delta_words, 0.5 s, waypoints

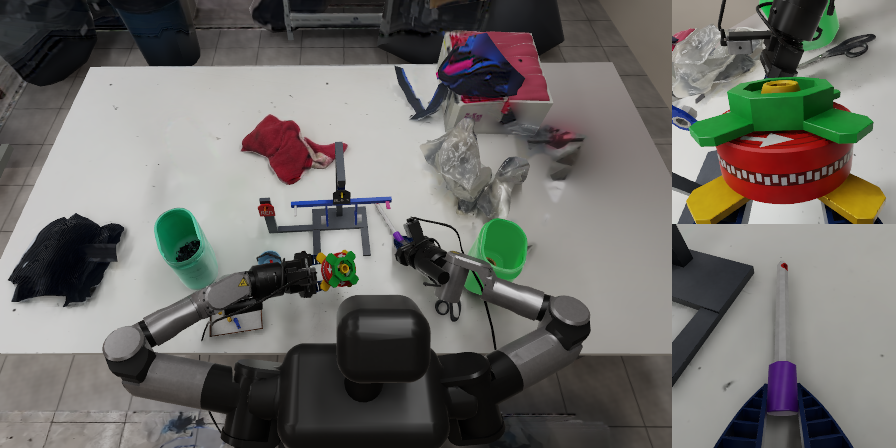R 192 1139 610, -35 61 71, 90 0 43, 22. L -19 1033 461, 89 34 30, 15 41 -90, 44. Camera 1157, -1 86 51, 100 1 0

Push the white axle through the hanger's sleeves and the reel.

R up 54 away 3 tipaway 1 close 22 L right 0 tipaway 0 close 24
